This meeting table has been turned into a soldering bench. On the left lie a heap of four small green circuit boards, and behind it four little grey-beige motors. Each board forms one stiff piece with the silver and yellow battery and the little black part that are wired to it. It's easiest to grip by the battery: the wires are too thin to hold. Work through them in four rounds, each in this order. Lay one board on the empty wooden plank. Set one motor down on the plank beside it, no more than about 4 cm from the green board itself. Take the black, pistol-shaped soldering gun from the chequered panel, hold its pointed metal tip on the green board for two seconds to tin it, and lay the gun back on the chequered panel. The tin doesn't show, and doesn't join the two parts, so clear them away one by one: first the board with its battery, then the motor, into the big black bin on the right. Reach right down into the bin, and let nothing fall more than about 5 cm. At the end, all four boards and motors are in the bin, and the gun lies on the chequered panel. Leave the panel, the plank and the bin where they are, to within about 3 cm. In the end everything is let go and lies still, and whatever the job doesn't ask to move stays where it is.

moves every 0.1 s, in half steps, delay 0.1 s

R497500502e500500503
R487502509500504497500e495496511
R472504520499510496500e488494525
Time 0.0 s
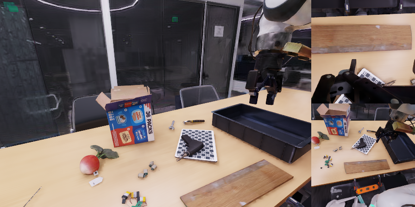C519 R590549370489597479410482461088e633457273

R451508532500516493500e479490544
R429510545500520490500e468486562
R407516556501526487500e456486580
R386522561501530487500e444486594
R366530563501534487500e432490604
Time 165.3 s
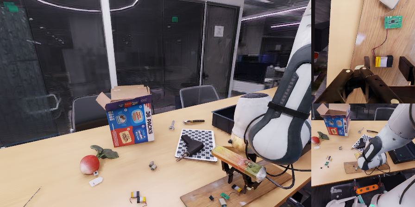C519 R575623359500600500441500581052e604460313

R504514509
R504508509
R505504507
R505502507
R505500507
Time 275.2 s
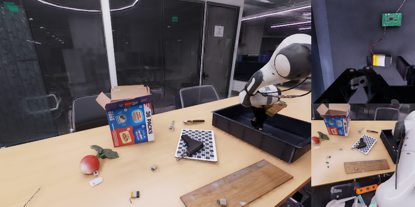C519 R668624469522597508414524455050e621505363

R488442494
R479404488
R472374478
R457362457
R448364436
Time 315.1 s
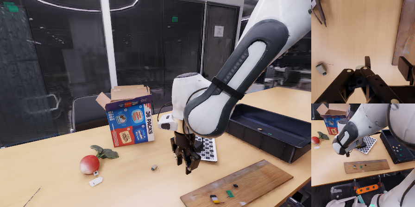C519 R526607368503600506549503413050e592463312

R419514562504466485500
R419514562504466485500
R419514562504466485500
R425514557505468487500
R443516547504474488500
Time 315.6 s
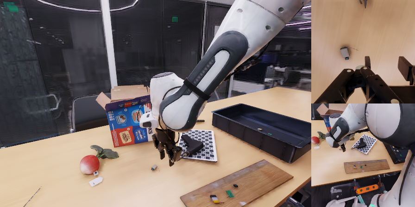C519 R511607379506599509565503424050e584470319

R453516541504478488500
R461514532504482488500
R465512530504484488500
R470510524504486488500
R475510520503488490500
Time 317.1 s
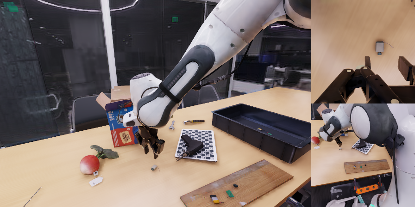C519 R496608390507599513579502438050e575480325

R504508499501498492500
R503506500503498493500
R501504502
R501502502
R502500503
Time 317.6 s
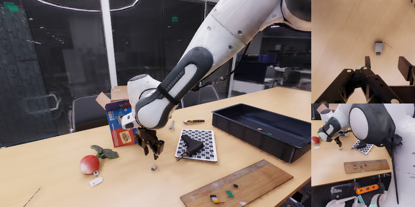C519 R497609389510599513580499441050e574481325

R503500505
R504500502
hold
hold
hold
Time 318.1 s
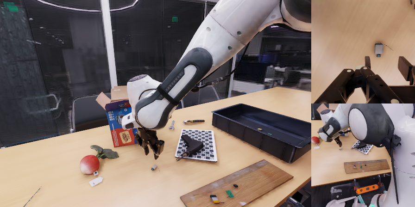C519 R497609390511598514580500440050e573481325

hold
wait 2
R507526503500498500493
R511548505500496500493
R509552506500496500494
R506558508
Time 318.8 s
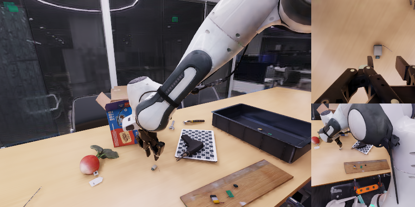C519 R498612390512598514580498440042e573482326

R501552509
R498546511
R495540511502498506500
R494532509502500506500
R492522510
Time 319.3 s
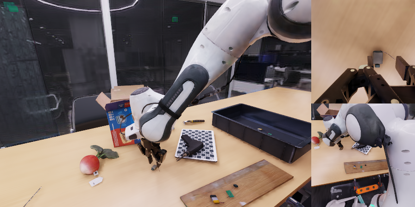C519 R500621391513598514580498441042e570486328

R491520509
R492518510
R492520510
R492522510
R491518511
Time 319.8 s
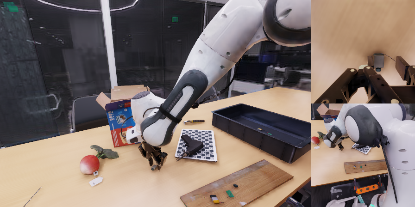C519 R501625391513598514580498440042e569488329

R490514510
R490508510
R490504510
R490502510
R490502510
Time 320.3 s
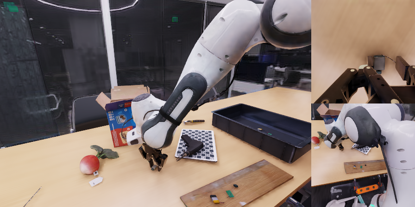C519 R501626391513598514580498440042e569488330

R491504509
R495504506
R497504502
hold
hold
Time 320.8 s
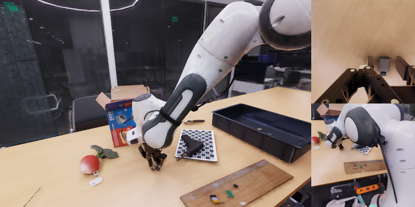C519 R500627393511598515580500440042e569489330

R498498497
R498498497
R499498496
hold
hold
hold
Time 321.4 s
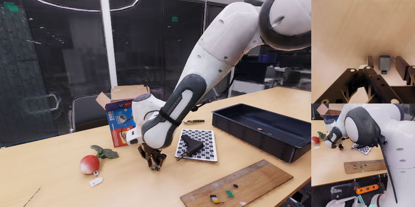C519 R499627392510598514580500440042e569489330

hold
R502498499499500498460
R502498499499500498460
R502498499499500498460
R503498500499500498470
R503498500499500498479
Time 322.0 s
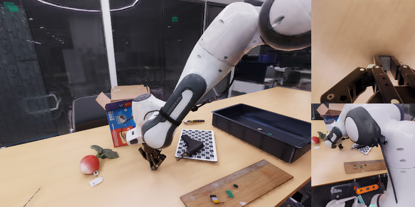C519 R499627392510598514580500440019e569489331

R502498499499500498482
R502498499499500498482
R502498499500498500482
hold
hold
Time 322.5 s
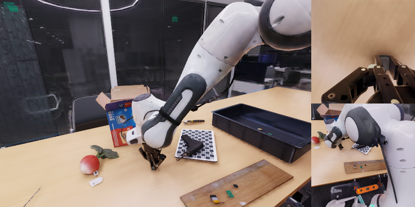C519 R499627392511598514580500440018e569489330

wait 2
R502472499
R503444498
R516430491500510500490
R530426484499520498490
R543440474497536500490
R553456465498550501490
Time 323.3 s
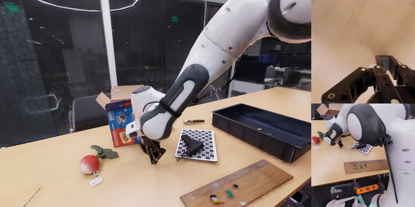C519 R500619393511598514578500438018e571485329

R562468459498558501490
R569474456498562501490
R577478453498562501490
R583478451500564500490
R591478446500564500490
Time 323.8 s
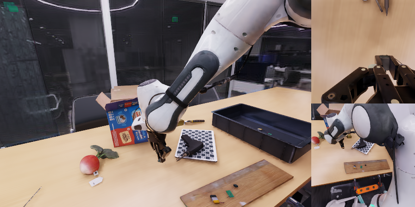C519 R510614388515598509552499414018e577478325

R596478442500564500490
R598480441501562502490
R595482440501560502490
R589484442502560503490
R582486447503562505490
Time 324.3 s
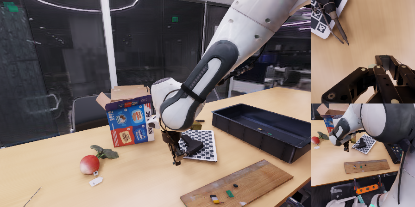C519 R525612381519598502522498402018e583472321

R581488448503562505490
R581488448505560504490
R585490447506560505490
R587492446506560505490
R584494446505562507490
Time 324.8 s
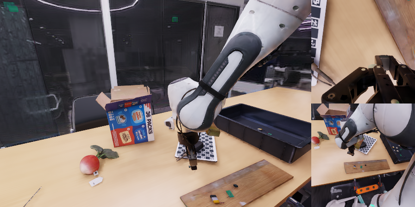C519 R542612373520598496484499401018e590465316

R581494448505562507490
R571498452505564507490
R563500458505564507490
R555504464505564507490
R547506469506564505490
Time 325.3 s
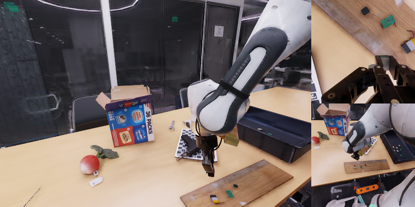C519 R555613366518598490454499411018e596462312

R540516477506556505490
R533522481506546505490
R525524487505536507490
R515524494503526505490
R507524500505518504490
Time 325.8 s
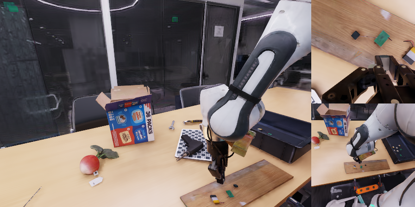C519 R562617361515598486433500426018e598461312

R502526503505514504490
R501526504504510502490
R501526504504510502490
R499526506504508502490
R497524507504508502490
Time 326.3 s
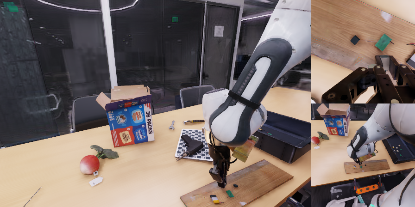C519 R563621360514598486430500428018e596463314

R495518506502508503490
R495512506503508505490
R491508509503508505490
R491504509503506505490
R494504509502506503490
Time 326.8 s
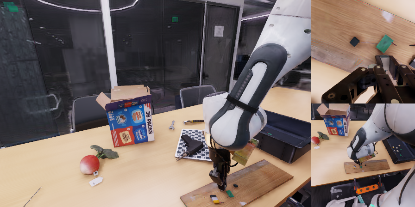C519 R563623360514598486429500429018e594463315

R494502509502506503490
R496502508502504503490
R497502507
R500502503
hold
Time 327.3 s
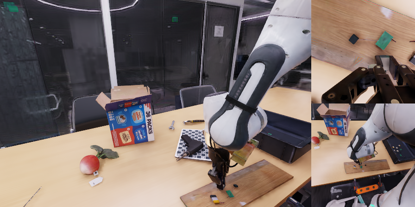C519 R562623361512598487428500431018e594464315

hold
hold
hold
R503498500500500500515
R503498500500500500515
R500498500500500500515
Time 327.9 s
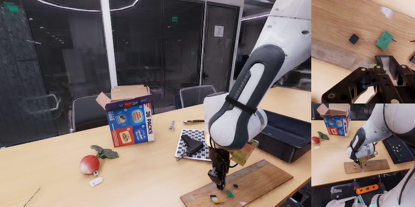C519 R562624361512598487428500431021e594464316

R500498500500500500509
R498472504
R494446509
R489428530502504499500
R486416546502508499500
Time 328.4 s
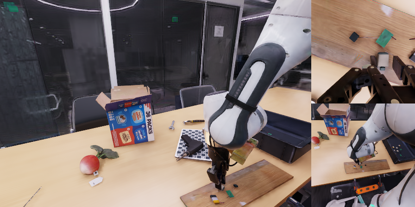C519 R561622362511599488428499431033e595463315

R486422566503512498500
R488436580504516495500
R491456587505518494500
R491470592504518492500
R489484596503516490500
